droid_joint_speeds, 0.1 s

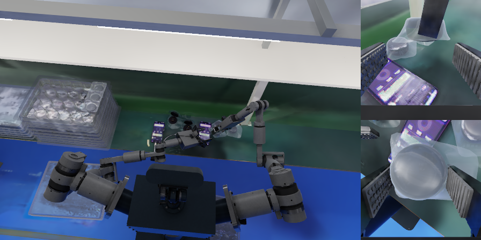R joints -60 86 106 -102 47 122 0, 457 -212 106, 2 39 -92, 46 -82 -34, 56. L joints 51 105 -35 -80 5 31 -38, 435 -153 101, 48 -80 -35, -86 -51 0, 72. Camera -178 -18 1249, 52 3 -85, 9 -100 2

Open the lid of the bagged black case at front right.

[0.00, 0.00, 0.00, 0.00, 0.00, 0.00, 0.00, 0.45, -0.12, 0.20, -0.02, 0.37, 0.04, -0.13, -0.04, 0.09]
